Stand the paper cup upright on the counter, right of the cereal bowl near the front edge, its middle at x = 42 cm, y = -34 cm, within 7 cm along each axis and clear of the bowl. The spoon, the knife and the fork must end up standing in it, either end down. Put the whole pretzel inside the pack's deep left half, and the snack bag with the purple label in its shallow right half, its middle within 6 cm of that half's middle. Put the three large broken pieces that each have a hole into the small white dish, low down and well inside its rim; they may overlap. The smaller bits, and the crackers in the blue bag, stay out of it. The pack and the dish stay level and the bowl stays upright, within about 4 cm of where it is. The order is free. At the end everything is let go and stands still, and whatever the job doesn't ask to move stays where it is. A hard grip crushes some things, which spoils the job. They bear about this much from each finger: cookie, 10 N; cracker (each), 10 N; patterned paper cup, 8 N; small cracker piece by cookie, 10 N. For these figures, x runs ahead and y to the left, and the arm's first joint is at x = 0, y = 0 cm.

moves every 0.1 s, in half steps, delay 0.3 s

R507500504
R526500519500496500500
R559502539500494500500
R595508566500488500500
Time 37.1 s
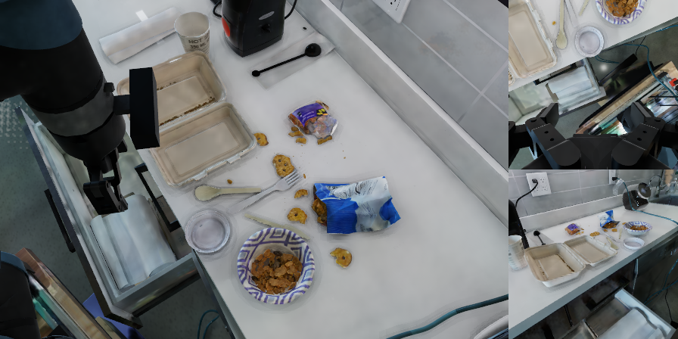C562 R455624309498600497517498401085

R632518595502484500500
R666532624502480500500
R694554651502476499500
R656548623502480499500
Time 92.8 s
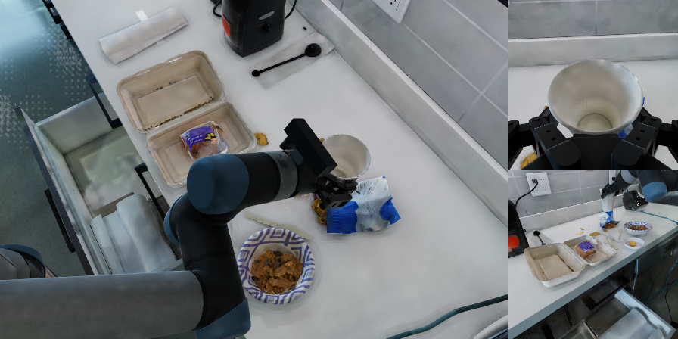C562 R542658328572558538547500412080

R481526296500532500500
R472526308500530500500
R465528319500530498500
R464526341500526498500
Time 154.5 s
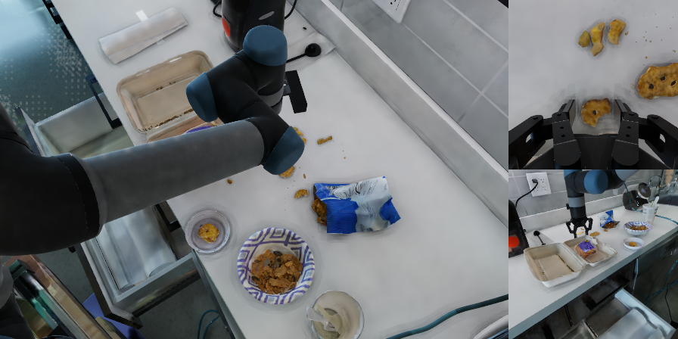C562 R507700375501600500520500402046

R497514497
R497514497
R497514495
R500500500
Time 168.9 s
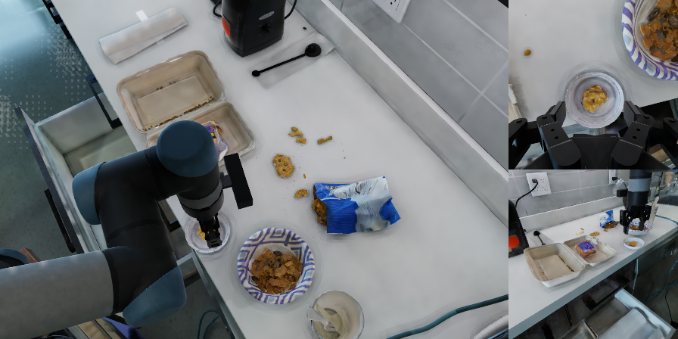C562 R481686316500600500530500405069

R650534655
R645552662
R634562661
R609562637
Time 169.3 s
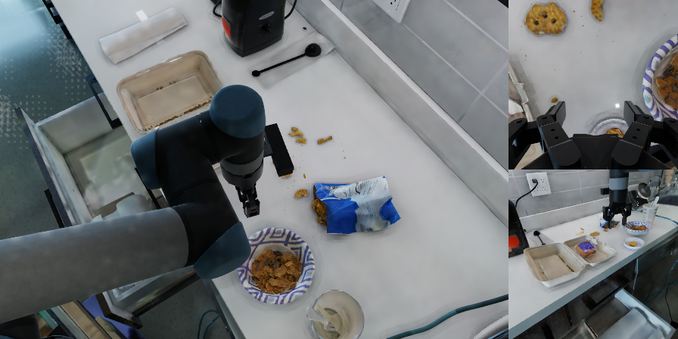C562 R497685330500600500530500405069

R573550598
R541536559
R521524532
R509516514
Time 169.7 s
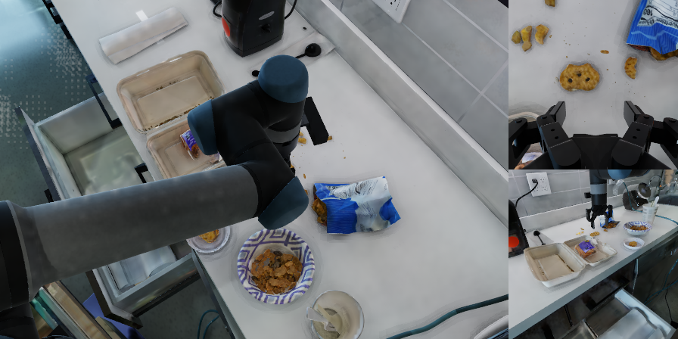C562 R515690350500600500530500405069

R503512507
R500510502
R500508502
R500506500
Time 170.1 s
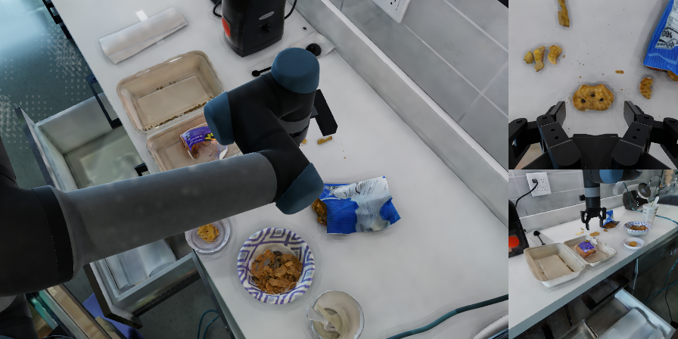C562 R519693356500600500530500405069

hold
hold
hold
hold
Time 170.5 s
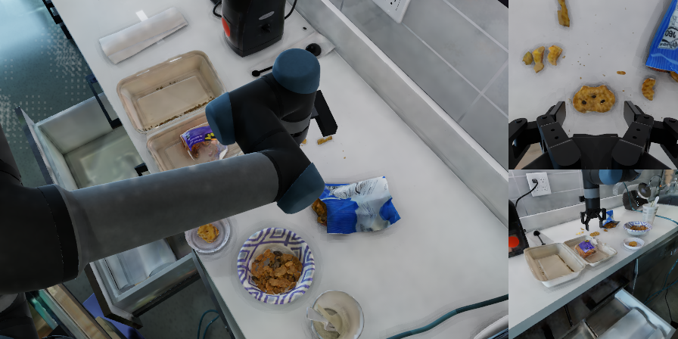C562 R519694356500600500530500404069

hold
R500512500
R498540500
R498554501500502500500
R496550499
R496538499
R496524499
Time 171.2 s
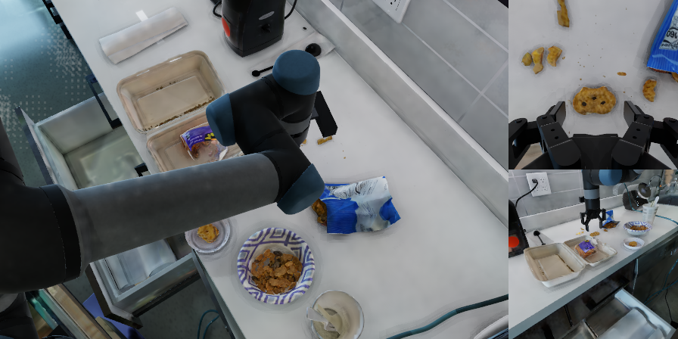C562 R519695356500600500529500404069

R496514499
R496508499
R496506499
R496504499
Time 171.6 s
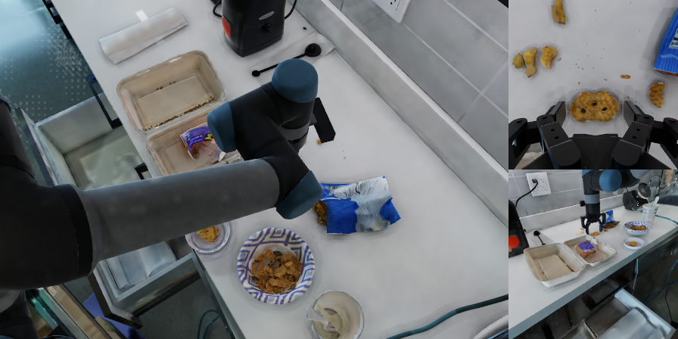C562 R519700356500600500529500404069

hold
hold
hold
hold
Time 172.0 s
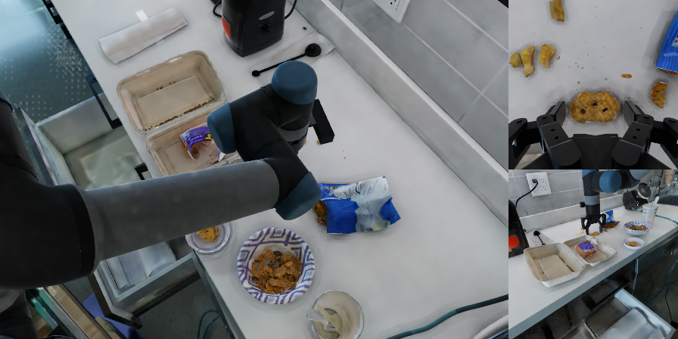C562 R519701356500600500529500404069

hold
R502498500502500500488
R502498500502500500488
R502498500500500500488
hold
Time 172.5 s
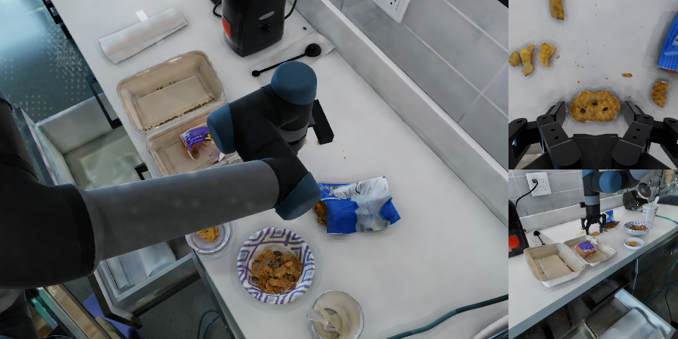C562 R519702356500600500529500404069

hold
hold
hold
hold
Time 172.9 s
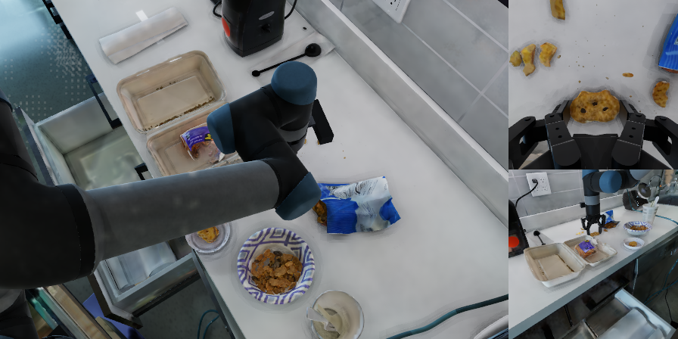C562 R518702356500600500529500404057

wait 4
R495480503
R490460506
R469426519502510500500
R449398531502520499500
R429380547502528499500
R415372556500536498500
R403372563500538498500
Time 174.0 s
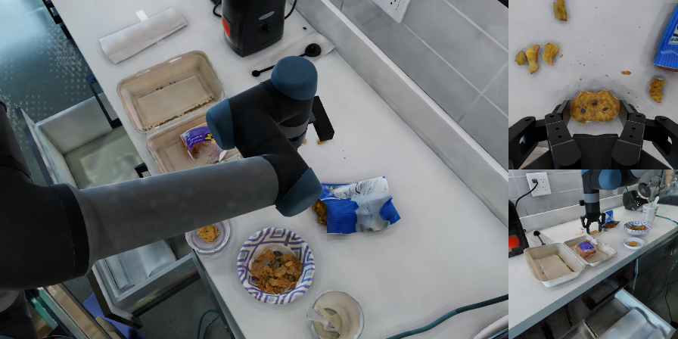C562 R518699356499600499528499404057

R396372568500540500500
R391376571500540500500
R386378574500540500500
R383382575500540498500
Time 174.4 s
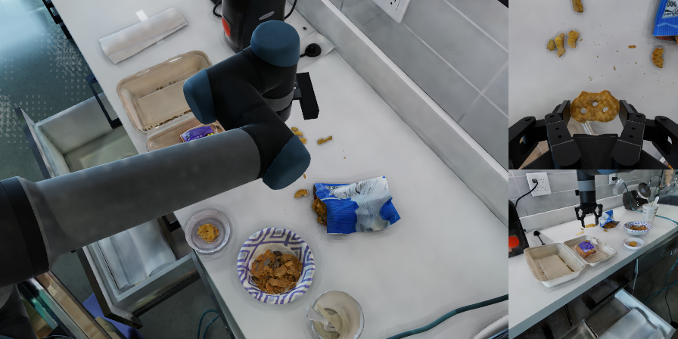C562 R509684363500600500514500401057

R381384577502542499500
R381386577502542499500
R379388576502542499500
R379390576502542500500
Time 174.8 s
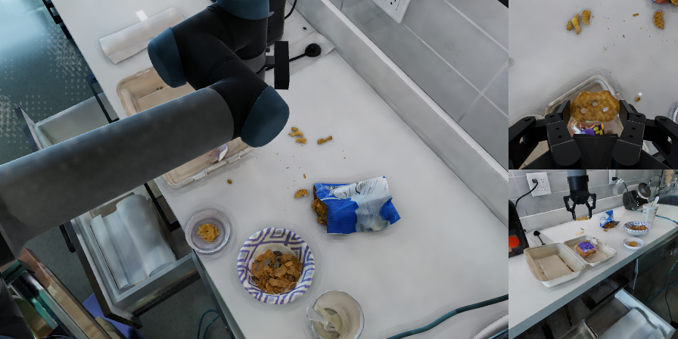C562 R497671370499600499499499400057

R377392578500540500500
R377392578500540500500
R375394577500540500500
R404418559500530498500
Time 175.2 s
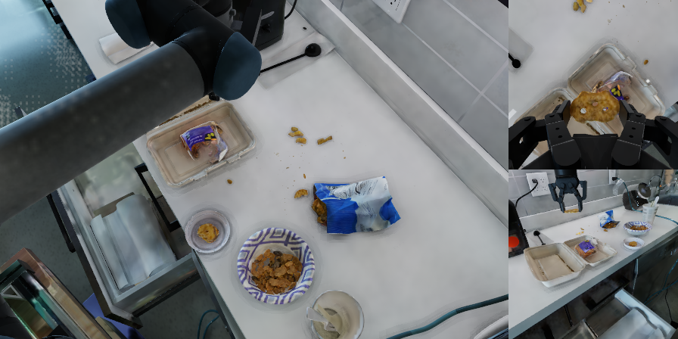C562 R483658379500600500481500402057

R433446540500522500500
R460470523500512500500
R479486511500506500500
R488494505
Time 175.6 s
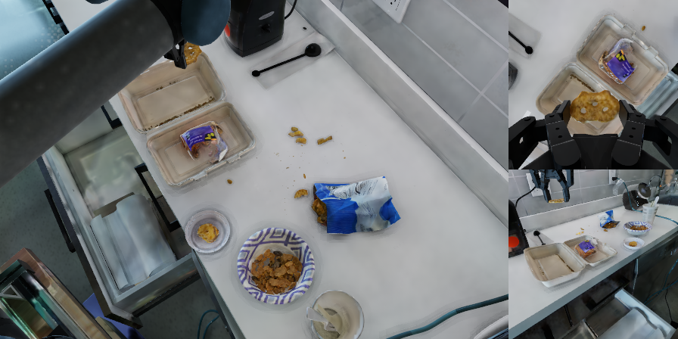C562 R469646389500600500465500406057

R493498504
R495500503
hold
hold
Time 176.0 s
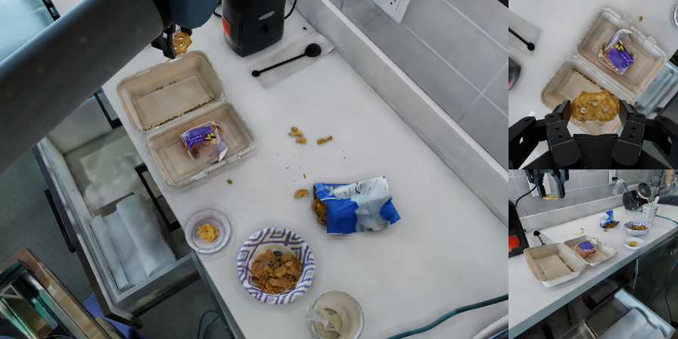C562 R465642391500600500460500408057

hold
hold
hold
R501516504
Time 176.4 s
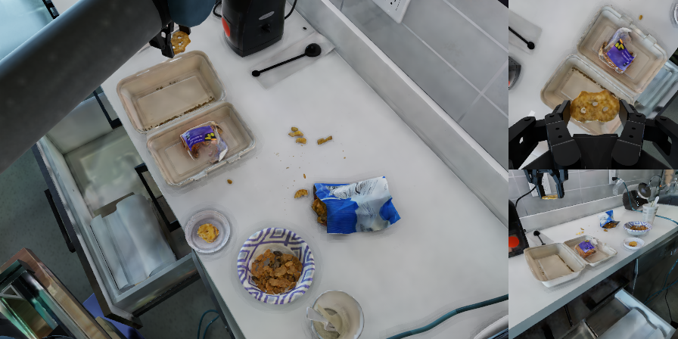C562 R464642392500600500460500408057

R495558519
R485618536
R468682550
R450734556
R455696543
R442712536
R435710524
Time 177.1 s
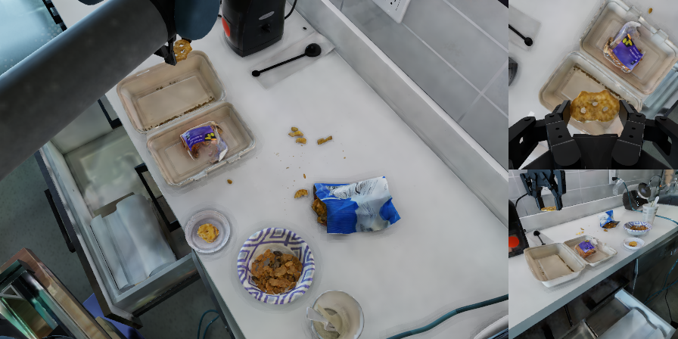C562 R463650395500600500460500408057

R431704514
R439670506
R455618500
R472572497
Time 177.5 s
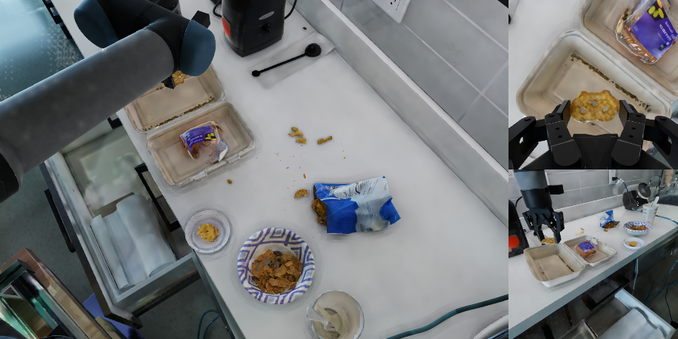C562 R457679401500600500461500408057

R484540496
R491520496
R495512497
R497508497
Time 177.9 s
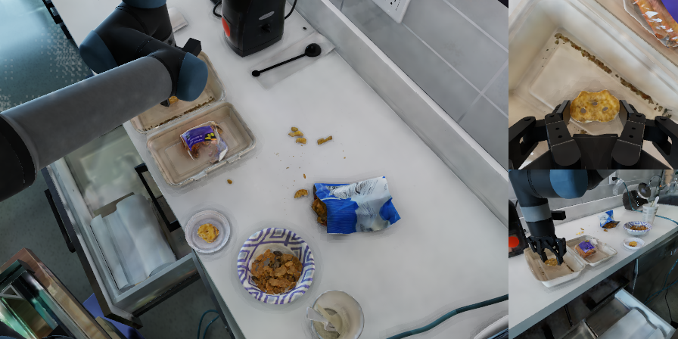C562 R451695402500600500461500408057

R497504497
hold
hold
hold
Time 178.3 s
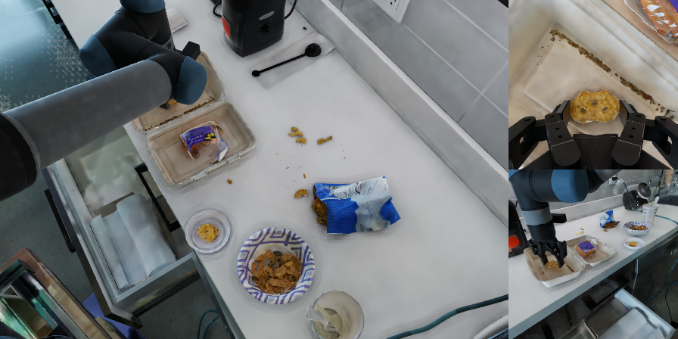C562 R450697401500600500461500408057

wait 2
R502498500500500500505
R502498500500500500505
R502498500500500500505
R502498500500500500505
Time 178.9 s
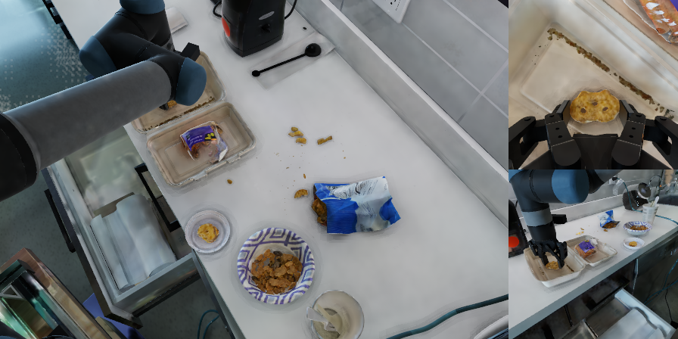C562 R450697401500600500460500408057

hold
hold
hold
hold
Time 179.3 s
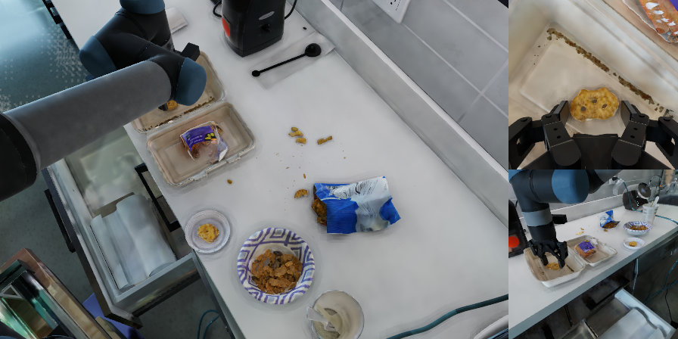C562 R450697401500600499460499408062

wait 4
R500470500
R500440500
R500396500500500500523
R500360500502500500523
R500336500502500500523
R500322500502500500523
R498360500500500498512
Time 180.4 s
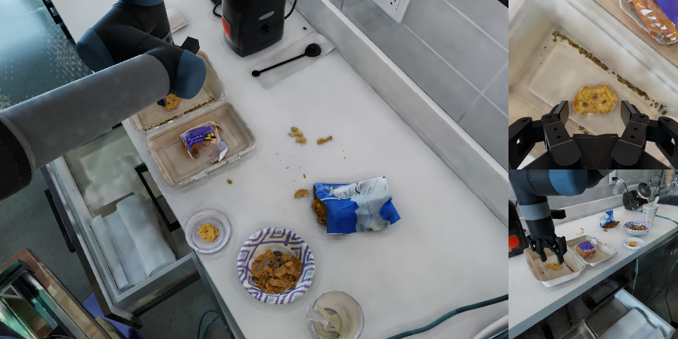C562 R450691401500600499460499408062

R499402498
R499442498
R498468500
R496482499
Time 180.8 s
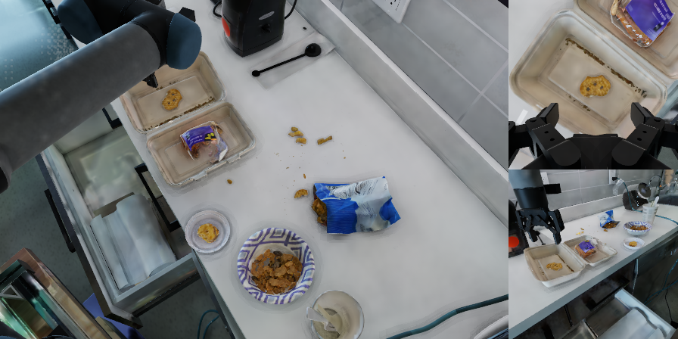C562 R450673401500600500460499408085

R496490499
R496494499
R498496501
hold
